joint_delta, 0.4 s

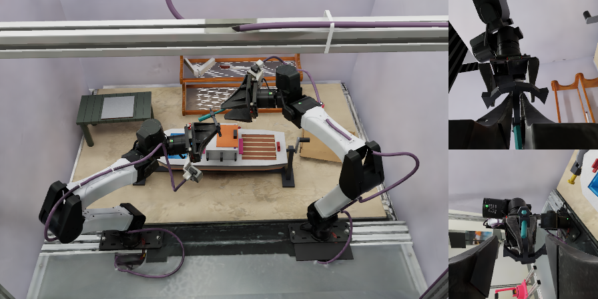R joints 29 72 67 -6 -52 64, 223 -9 367, 16 98 -12, 28 -16 -95, 61. L joints -43 47 32 22 43 100, 168 24 339, 6 -100 7, 27 -6 -96, 8. Camera -638 29 1172, 66 -2 -75, -4 -100 0

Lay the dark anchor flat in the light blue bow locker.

R542506473555571535501 L500500500500500500492
